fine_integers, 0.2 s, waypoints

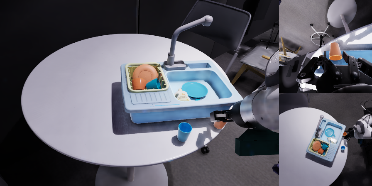R 482 -19 43, 49 -34 -80, 57 82 0, 58. Camera 328 465 502, 59 -48 -65, -61 -79 3
48175,-1912,4281,7527,24088,-2531,5812

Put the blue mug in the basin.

48094,-1760,4736,7542,24044,-2479,5787
